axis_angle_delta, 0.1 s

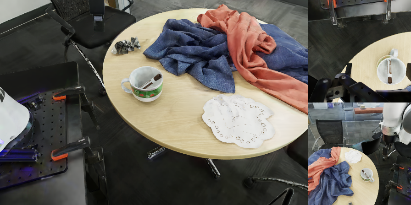R 324 27 355, -16 -9 -98, 11 99 -11, 86. Camera 322 -432 606, 16 61 -78, 96 -29 -2

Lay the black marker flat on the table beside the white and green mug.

position: 3.7 1.4 -3.2; rotation: 0.74 -0.60 -0.31 1.7; gripper: 7.4
